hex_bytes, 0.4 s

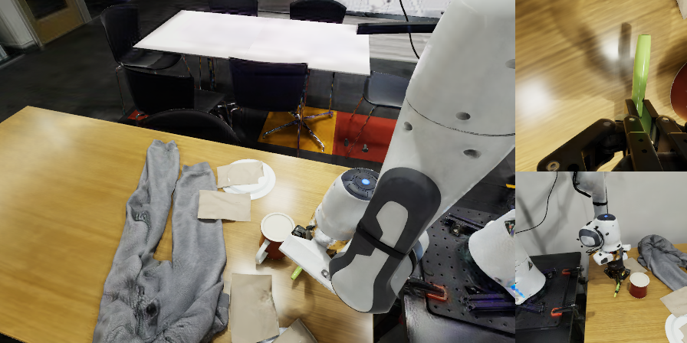R 133 656 329, -11 99 12, -77 -16 61, 12. Camera 696, 0 72 69, 100 -1 0

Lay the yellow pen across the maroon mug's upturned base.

80295264186E80A80AFEA
